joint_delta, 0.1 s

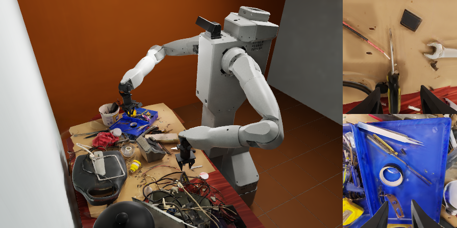R joints -63 -49 80 92 12 0 79, 574 -200 135, -8 8 -99, 74 67 0, 27. L joints 44 72 -82 -116 -11 42 60, 374 321 51, -2 5 -100, -100 7 3, 48. Camera 802 1265 1134, -28 -78 -56, -94 34 0

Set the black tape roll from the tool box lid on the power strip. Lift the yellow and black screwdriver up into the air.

R513508507467507512471499 L499497505508503494486501
